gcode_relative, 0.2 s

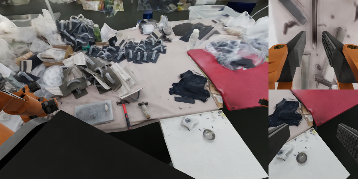R 620 -392 443, 74 1 -67, 2 -100 1, 72. L 254 914 19, 19 18 -97, 70 -72 0, 28. Base. Head 27 50. Camera 51 26 942, 58 29 -77, 44 -90 -1

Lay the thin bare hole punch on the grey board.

T2 G91 G1 X0.3 Y0.1 Z-0.4 A0.0 B0.0 C-0.4 S0.0
